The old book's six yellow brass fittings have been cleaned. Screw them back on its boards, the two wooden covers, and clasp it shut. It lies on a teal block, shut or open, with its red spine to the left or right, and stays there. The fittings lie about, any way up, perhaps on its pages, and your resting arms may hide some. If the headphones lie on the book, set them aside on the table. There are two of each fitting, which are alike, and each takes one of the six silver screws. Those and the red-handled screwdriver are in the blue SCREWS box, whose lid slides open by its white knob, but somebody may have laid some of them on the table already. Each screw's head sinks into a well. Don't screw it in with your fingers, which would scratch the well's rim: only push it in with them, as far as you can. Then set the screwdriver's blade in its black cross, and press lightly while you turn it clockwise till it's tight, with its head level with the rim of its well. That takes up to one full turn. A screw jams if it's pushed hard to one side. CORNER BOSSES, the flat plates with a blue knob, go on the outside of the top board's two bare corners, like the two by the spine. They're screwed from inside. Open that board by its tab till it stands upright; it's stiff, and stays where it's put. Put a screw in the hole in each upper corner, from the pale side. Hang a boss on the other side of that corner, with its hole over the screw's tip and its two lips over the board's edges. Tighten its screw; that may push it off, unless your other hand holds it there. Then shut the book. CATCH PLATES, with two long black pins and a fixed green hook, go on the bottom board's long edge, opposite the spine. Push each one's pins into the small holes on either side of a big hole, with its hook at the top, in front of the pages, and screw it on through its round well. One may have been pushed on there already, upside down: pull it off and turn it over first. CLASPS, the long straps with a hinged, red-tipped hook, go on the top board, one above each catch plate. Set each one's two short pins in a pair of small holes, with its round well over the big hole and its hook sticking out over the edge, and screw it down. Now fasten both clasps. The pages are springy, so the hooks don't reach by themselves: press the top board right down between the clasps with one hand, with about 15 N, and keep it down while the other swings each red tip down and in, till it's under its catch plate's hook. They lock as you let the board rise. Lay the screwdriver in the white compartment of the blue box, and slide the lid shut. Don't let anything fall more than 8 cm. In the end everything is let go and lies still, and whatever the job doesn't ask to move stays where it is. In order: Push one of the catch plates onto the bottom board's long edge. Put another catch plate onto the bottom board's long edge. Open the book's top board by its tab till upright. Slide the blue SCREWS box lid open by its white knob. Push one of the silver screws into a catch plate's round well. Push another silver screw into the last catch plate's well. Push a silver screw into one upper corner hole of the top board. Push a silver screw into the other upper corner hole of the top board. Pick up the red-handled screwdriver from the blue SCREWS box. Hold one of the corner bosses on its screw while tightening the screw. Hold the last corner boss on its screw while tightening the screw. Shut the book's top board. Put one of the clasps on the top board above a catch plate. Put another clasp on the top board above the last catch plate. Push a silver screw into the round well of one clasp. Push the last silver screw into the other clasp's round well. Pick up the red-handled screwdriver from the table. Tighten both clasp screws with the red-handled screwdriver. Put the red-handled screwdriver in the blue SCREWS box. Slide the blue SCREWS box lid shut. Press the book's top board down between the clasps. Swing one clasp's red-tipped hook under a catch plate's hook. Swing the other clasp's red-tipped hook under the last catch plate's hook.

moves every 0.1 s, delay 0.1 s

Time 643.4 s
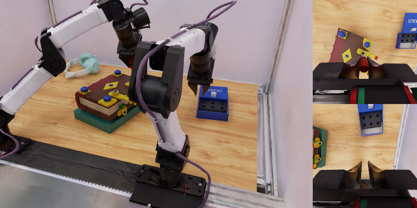C531 R538612454519581555595498470020 L478605495515581557598498478021

L496505501502496494490
L497491505504495488490
L503480509506494482490
L505488510505494484490
L505495509504495488490
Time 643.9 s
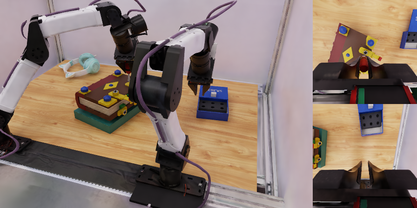C531 R538612454519581555595498470020 L475610494512581557598498481021

L506493507503497489490
L507489507502498490490
L505488507502498491490
L504485506502498491490
L505485505502499491490
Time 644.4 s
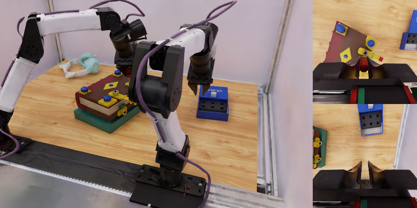C531 R538612454519581555595498470020 L475613494514581558598496482021

L505485506502499491490
L504485506502499492490
L504485506502499492490
L505484505502499492490
L505485506502499492490
L504485506502499492490
L504486506502499492490
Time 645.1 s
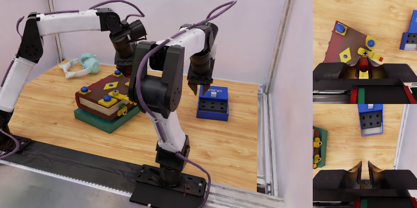C531 R538612454519581555595498470020 L475614494514581558598495482021

L505486505502499492490
L505487505502499493490
L505488505502499493490
L505488505502499493490
L505489504502499494490
